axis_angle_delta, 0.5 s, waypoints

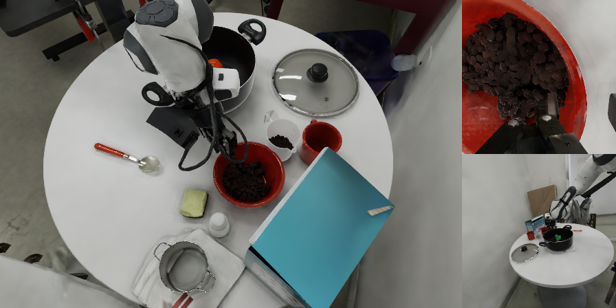R 797 -53 52, 37 7 -92, -92 -11 -38, 43. Camera 1065 -239 674, -36 28 -89, 61 79 0

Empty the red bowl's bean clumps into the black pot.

position: 0.5 0.0 -0.4; rotation: -0.57 0.41 0.72 1.9; gripper: 4.4
